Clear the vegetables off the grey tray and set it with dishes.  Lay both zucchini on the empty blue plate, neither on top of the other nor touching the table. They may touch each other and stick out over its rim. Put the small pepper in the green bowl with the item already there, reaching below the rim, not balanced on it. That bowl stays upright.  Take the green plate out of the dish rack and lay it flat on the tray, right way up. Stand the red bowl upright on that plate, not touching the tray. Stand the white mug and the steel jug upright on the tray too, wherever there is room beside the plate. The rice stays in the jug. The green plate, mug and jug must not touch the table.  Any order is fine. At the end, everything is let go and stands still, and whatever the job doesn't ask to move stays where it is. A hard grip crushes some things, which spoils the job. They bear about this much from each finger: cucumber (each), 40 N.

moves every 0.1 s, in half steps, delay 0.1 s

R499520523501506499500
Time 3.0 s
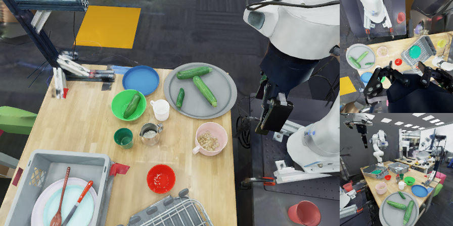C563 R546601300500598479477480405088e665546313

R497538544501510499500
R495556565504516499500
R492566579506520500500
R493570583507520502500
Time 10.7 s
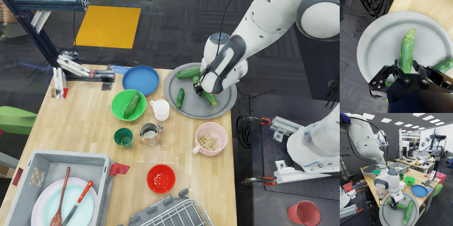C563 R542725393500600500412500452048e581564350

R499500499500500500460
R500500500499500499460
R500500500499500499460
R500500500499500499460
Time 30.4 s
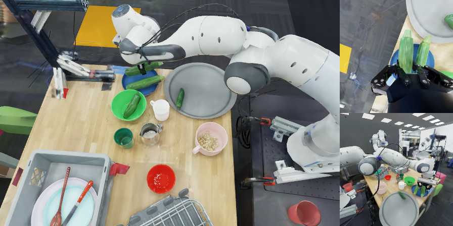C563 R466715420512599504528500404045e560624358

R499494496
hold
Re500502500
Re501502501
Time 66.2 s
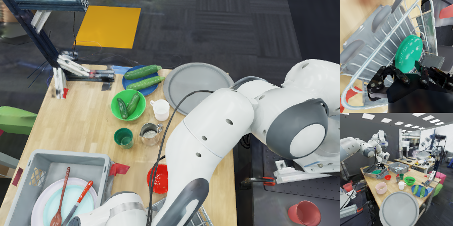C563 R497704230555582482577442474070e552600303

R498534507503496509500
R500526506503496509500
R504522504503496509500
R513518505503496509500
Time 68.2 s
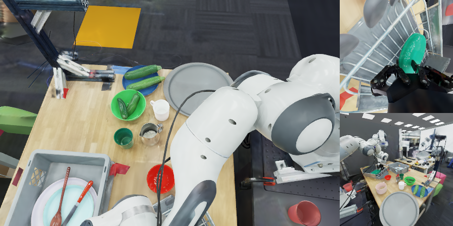C563 R499705228551584482580446474048e553596305

R514520506
R514520506
R514520506
R514520506
R514508506
R515496505
R517480506
R518468505
R523454504
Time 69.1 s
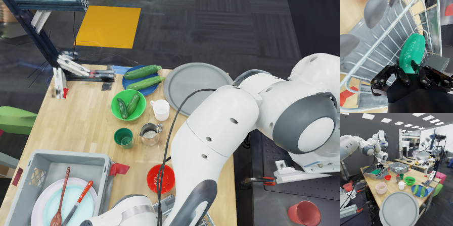C563 R499703229550585483580447474045e554594305

R528446501502496496460
R534438498502498496460
R536432494500500497461
R543426493499500496463
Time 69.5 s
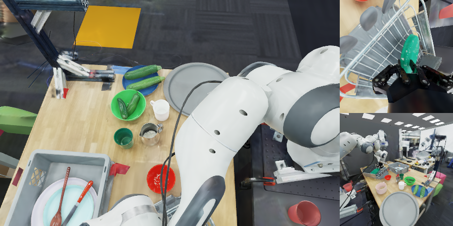C563 R502695228550585484581447474035e556588306

R550420492497500494465
R560416488497500494468
R566412485499500496470e544424506
R564394486499502496472e552418503
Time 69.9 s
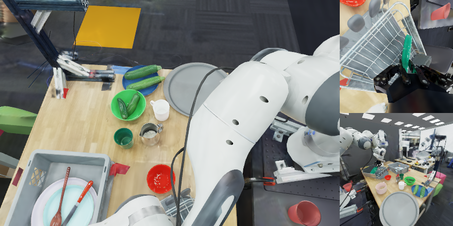C563 R509684226551585484581447475026e560579308

R558378486499502496475
R544358508501504499477
R530344526503506500480
R521356557506510503480
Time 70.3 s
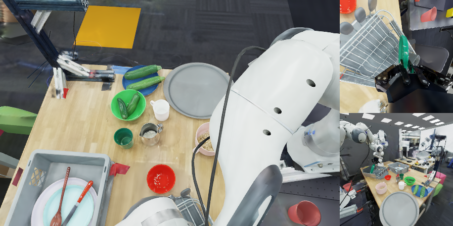C563 R516667226550585486581448473021e569567309

R517372577507512504480
R517406588508514506490
R520432588510516507490
R521452587508516509490
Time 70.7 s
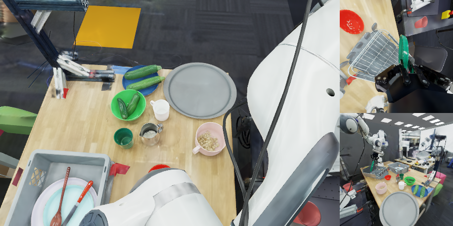C563 R517652239545588488581454464021e580556312

R522460581508514509490
R517466580507514510490
R512468577504512513490
R509470577505514514490
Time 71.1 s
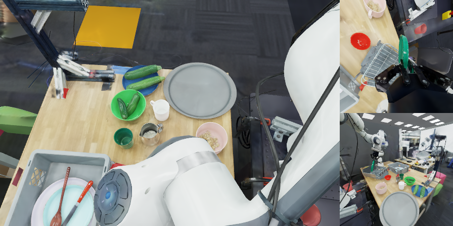C563 R520650254541591493579460453021e592548313

R506470579505512517490
R503472550501508513490
R502472542501504513490
R500472535498504513490
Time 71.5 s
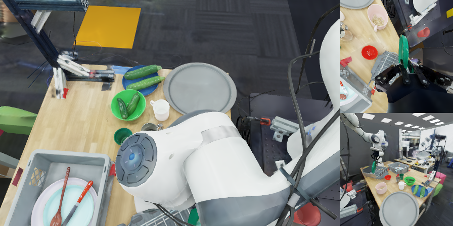C563 R522649267536593496577468444021e602544312

R498474532498502513490
R495476518495500510490
R494476511494500508490
R491476505494498508490
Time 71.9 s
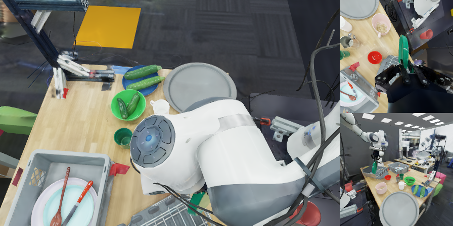C563 R523648275533595499575474440021e608542310

R490478504494498508490
R489478500493498507490
R487478498493498507490
R487476495493496507490
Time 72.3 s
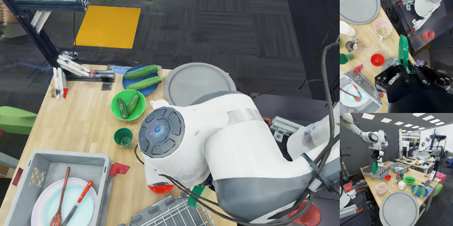C563 R524648279531595501574477437021e611541309

R487476495493496507490
R487476495493496507490
R485478490490496507490
R485478484489494505490
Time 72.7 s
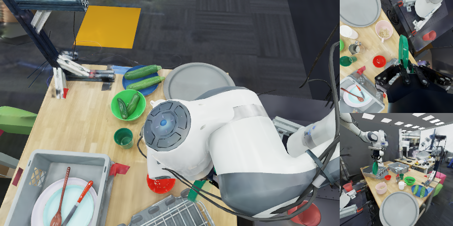C563 R524647282529596502573479435021e614540309

R484480477489494505490
R484480474489492502490
R482480473489492502490
R482480473489492502490
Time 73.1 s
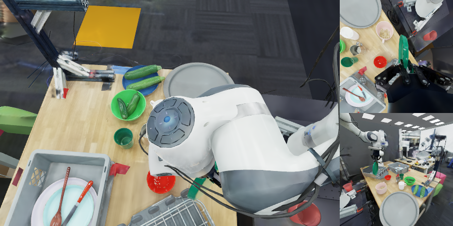C563 R524647282528596502573479435021e615540308

R482480475490494504490
R485482481493494501490
R491488487
R496494493
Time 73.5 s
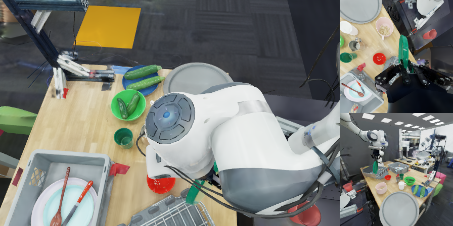C563 R522645279526596499576478438021e615540308

R500500497
hold
R503502500
hold
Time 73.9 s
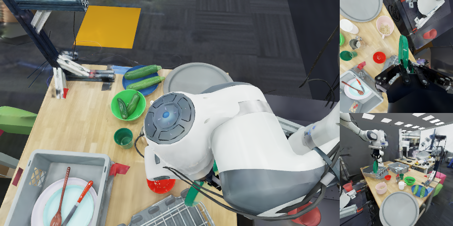C563 R522645279527596498576478439021e615540308

hold
hold
hold
hold
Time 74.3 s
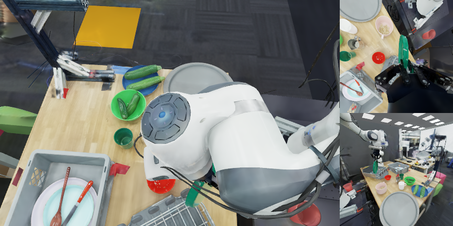C563 R522645279528596498576477439021e614540309

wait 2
R503504530505506506490
R507508560510510507490
R510514587514514512490
R514518605518516516490
R515520612521516519490
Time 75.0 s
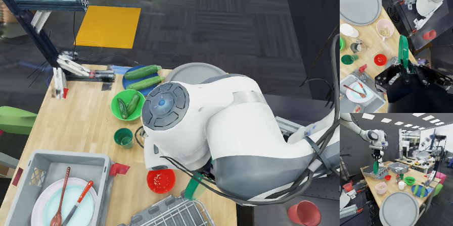C563 R522646286527596498572479434021e616540308

R519520614523514519490
R519522614523514519490
R519522611523514519490
R518524612522514520490
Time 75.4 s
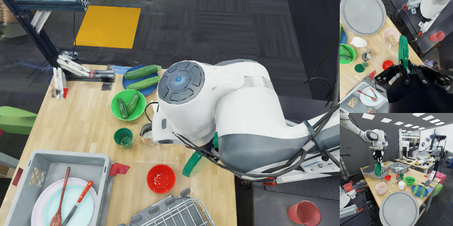C563 R523648301522598504568488428021e621539307

R518524612522514520490
R519524611522516520490
R519524611523516519490
R519524608523516519490
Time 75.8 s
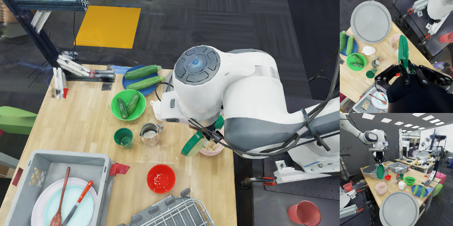C563 R525651316516598510563498422021e625539305

R518524607522516518490
R518526604522516518490
R518526604521516519490
R518528604521516519490
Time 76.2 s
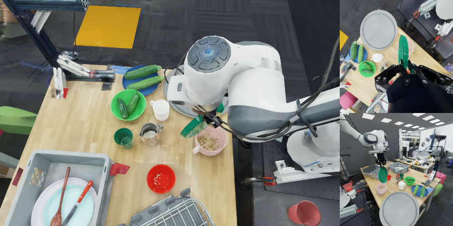C563 R526655330511598517557507418021e627539304

R519528602522516518490
R518528601522516518490
R518528598522516518490
R517530597519514518490
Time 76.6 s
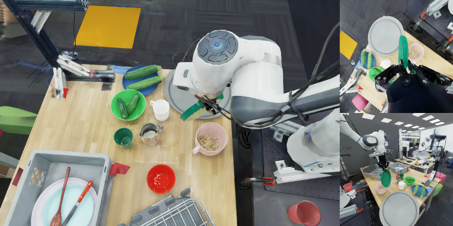C563 R528659345507597524549518415021e626539305

R515532595519514518490
R514534594519514518490
R513538592518514516490
R511540588515514516490
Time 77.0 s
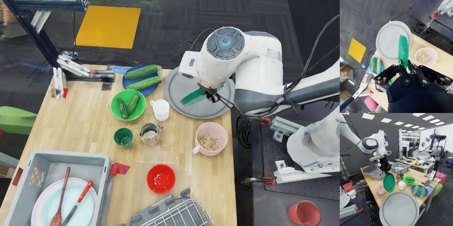C563 R530663360503594533542528414021e624539307

R510542587515514516490
R509544582514514517490
R507546581514514517490
R506548577512512516490
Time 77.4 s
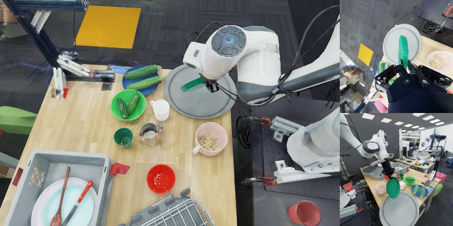C563 R532667375501592540533538413021e620539312

R505550572512512516490
R501550571511512517490
R495548571511512517490
R491548572509512519490
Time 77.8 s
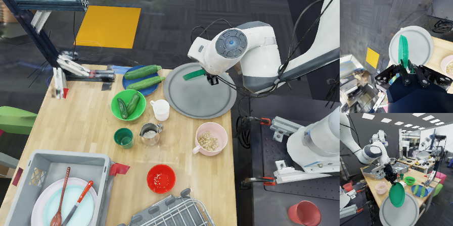C563 R535673389500588548525547415021e615540321

R491550572508512517490
R489552570506512519490
R491556572506512519490
R491566563507510516490
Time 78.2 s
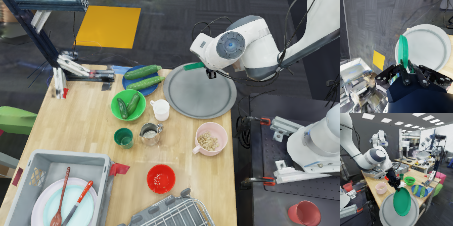C563 R536678402498584555515554417021e611543334

R493576556507510516490
R492582527504506510490
R492586500500502508490
R490582469
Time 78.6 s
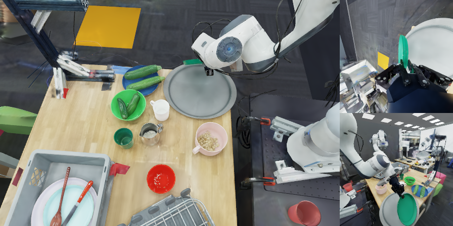C563 R537688410497581558508558419021e608547345

R490576449e458528528
R494572435e457524516
R497570429
R502574429
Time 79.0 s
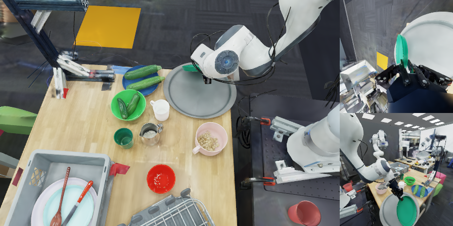C563 R536697405495581558507558419019e603551351

R508578432
R512562445497498500483
R511556454497498500484
R508548459497496500488
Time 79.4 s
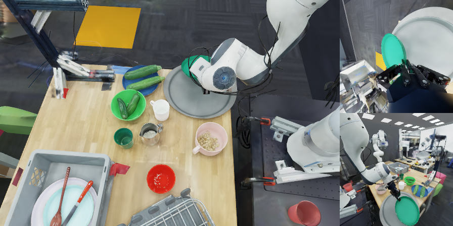C563 R536706399496582558507558419006e599555354

R505544462499496501495
R504536466
R502534468
R501530472
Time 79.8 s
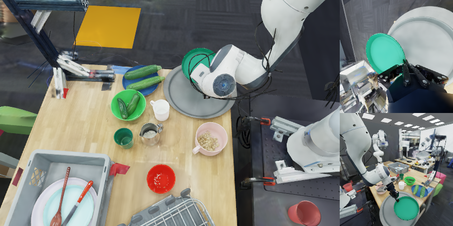C563 R537710396496582558507558419004e596557356

R499530473
R499530473
R501530472
R501530472
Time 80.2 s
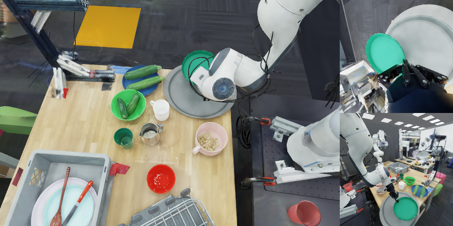C563 R537713395496581558507558419004e595559357

R501526475
R501520477
R502514479
R502512479
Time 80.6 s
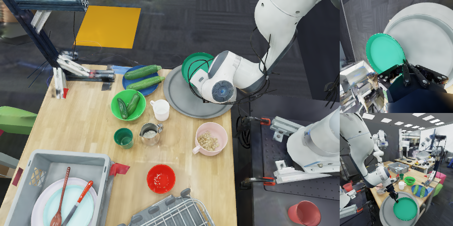C563 R537715394496582558507558419004e594560358

R502510479
R503508480
R505506485
R506502489
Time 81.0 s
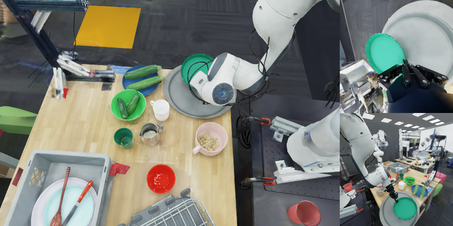C563 R537716393495581558508558419004e593561358

R507500493
R507498496
R504496499
R501494499
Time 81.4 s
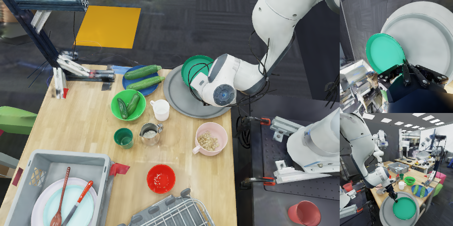C563 R537717392495582557508557418004e592561358

R500494500
R501494501
R501494501
R501494501
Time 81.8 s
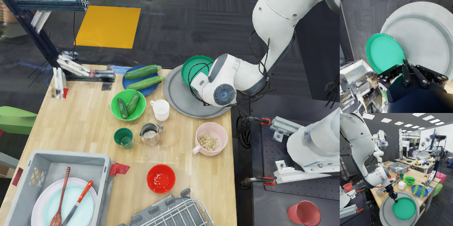C563 R537717392494582557508557418004e592561358

R501496501
hold
hold
hold
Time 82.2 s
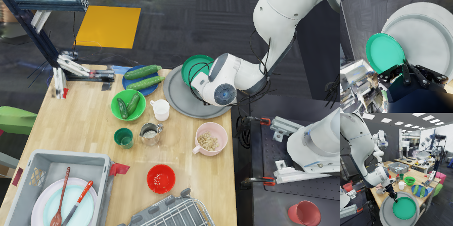C563 R537716392494582557508558419004e593560357

hold
R500514497487500498497
R500528494476500498497
R499534496472500496497
R499538501472500493497
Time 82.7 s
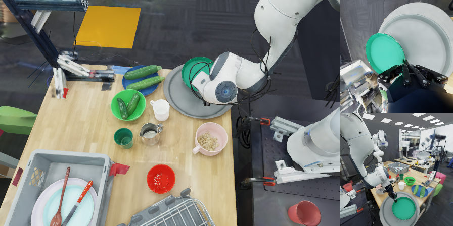C563 R538717390493586551507551414004e594560359

R493538504476500492497
R490538501479498492497
R487532501486498494497
R487528501490498495497
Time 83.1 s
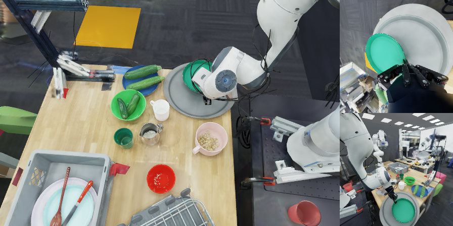C563 R539720390495590543508543410004e595561361

R487522501493498496497
R489520502496498496497
R490518504496500496540
R490518504496500496540
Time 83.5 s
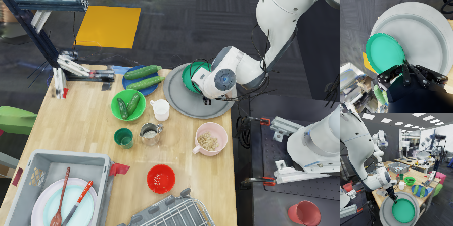C563 R538721390495591542508542410006e595563363

R491516503496498496540
R494514503497498497537
R497510500499500499528
R501506499500500500518
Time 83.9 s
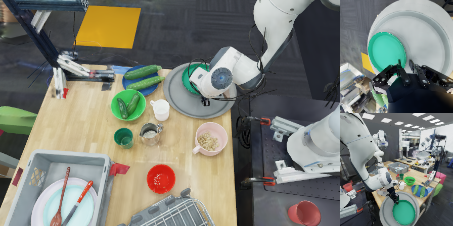C563 R537723391496591540509540409044e594564364

R501500499500500500509
hold
R501498499
R501498499
R501498499
R501498499
R501498499
R501498499
R503470486
R504444475
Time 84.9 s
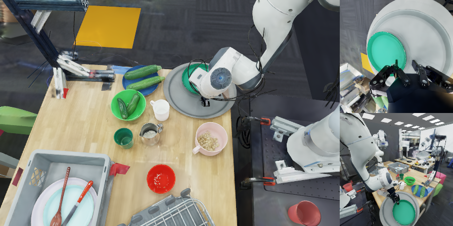C563 R537723390496592540509540409054e595564363

R486418459496496498500
R465398448494490497500
R451404445493486496494
R447418446492484494494
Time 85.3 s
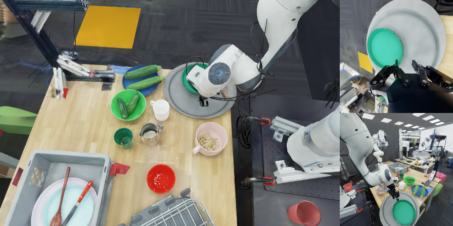C563 R531713384495594535512535407052e596559359

R448438445489484494490
R449450446489482494495
R448460447486482494490
R442462450486482494494
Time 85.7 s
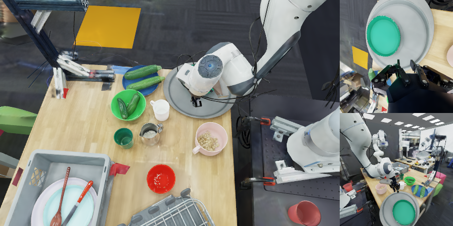C563 R522705375495596528521528406042e597555353

R438464454486484494492
R436466458487484493500
R435472457486484491500
R433478455485484490500
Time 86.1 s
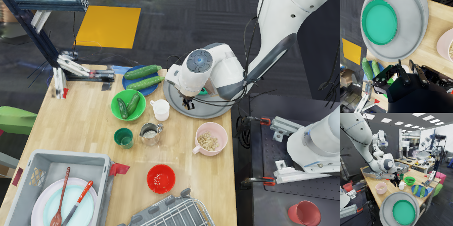C563 R511700367494598520530521407034e597555352

R453490470487488493500e484516515
R454496472487490493500e482520519
R458498473487490493500
R457498469489490491500
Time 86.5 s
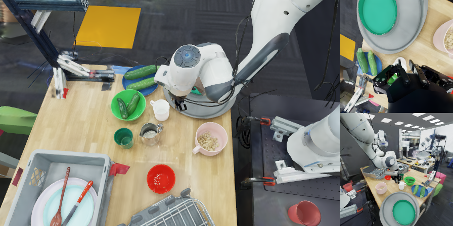C563 R504697363494599514536515408034e595556353

R467498473490492493500
R471500478493494493500
R477500481493496493500
R478500482493496493500
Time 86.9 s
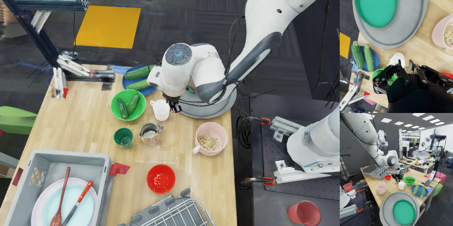C563 R499697359494599510540511409034e593558355

R478498482493496493500
R481498482496496493500
R482498484496496493500
R482498484496496493500
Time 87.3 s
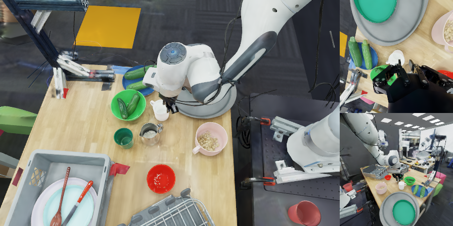C563 R496697357495600507542509410034e592560356

R483498485496498493500
R489498488497498494500
R495500491497500494500
R499500493497500494500
